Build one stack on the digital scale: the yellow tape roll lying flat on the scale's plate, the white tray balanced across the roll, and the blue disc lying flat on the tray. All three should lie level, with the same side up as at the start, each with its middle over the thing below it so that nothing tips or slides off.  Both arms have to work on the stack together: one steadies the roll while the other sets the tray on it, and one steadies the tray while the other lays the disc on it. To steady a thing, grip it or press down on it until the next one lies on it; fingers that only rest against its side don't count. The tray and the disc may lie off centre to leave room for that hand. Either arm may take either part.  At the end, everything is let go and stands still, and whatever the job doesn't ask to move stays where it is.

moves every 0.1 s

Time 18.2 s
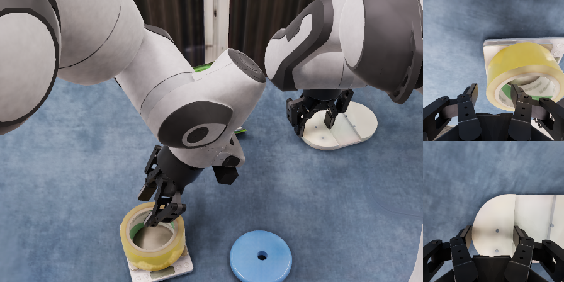C549 R557706438500600499594500534057e560571346 L474694379452587488525501403048e452554322

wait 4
R500497499
R500493499
R501484495
R503475490
R507467474
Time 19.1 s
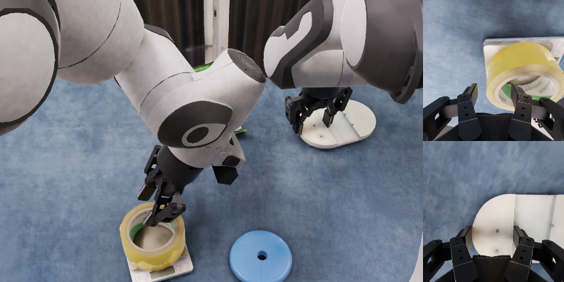C549 R556704438500600500594500535057e560570346 L474694379452587488525501403048e452554322

R511462459
R512464439 L500495500
R512467425 L500491500
R509472416500501499490 L500482500499500500500
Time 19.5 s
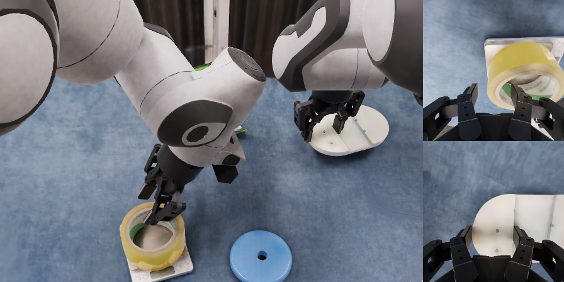C549 R558695423500600498594501535057e561559333 L474693380453587489525501403048e452554321

R505476413 L500475499497500499500
R499480413502502499490 L499475498490500498500
R494481414503502499490 L500477497482500495500
R486481417503503499490 L500483499476499493500
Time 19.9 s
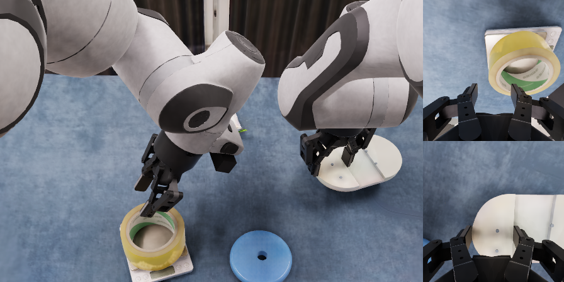C549 R557691399500600497594501535057e560549316 L473686380453587484525496403048e451552319

R479481420503504499490 L501489503472499491500
R469480426503504499490 L502494505470498490500
R460480431503504499490 L505500506469498490500
R450480440503504500490 L508505506474498491460
